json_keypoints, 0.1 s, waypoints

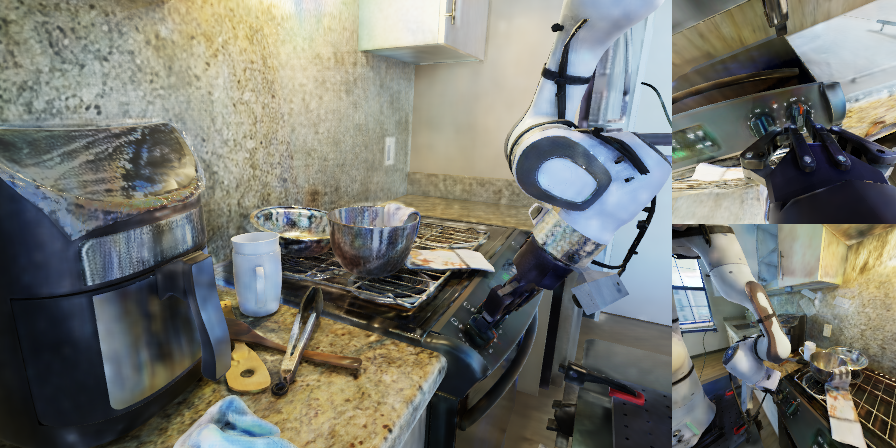R 340 -126 -1, 51 -2 -86, 29 94 15, 19. Camera 220 542 335, 52 -82 -25, -84 -54 0
{"arm": {"points": [279.3, -124.2, 102.0, 334.4, -144.6, -4.4, 345.7, -107.9, 1.5]}}

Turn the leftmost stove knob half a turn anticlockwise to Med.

{"arm": {"points": [280.5, -124.8, 95.4, 340.3, -135.3, -8.6, 340.2, -115.3, -8.8]}}
